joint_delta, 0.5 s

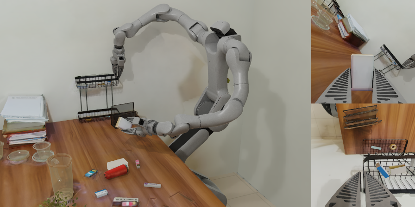R joints 60 -56 -166 -94 15 -20 69, 480 -549 306, 0 -34 -94, 100 -1 0, 10. L joints 76 28 14 -84 -59 41 -35, 574 5 171, 47 -86 -21, -48 -45 75, 60. Camera 1005 1686 932, -32 -88 -34, -94 34 0

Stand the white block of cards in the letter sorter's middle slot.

R504500500501499503504521 L500500500500500500500494
